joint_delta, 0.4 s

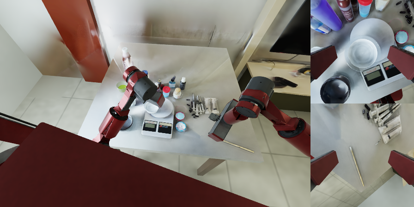R joints 166 -81 -155 -97 56 109 0, 482 -141 107, 34 0 -94, 90 -28 33, 92. L joints -102 -111 131 -116 21 118 -19, 504 185 110, 36 -8 -93, -20 -98 1, 92. Torso joints 568. Base. Head 19 54. Camera 93 23 710, 55 19 -81, 33 -94 1

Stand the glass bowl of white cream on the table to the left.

R500500500500500500500499 L514506508507508481496500 B500500500 E500500
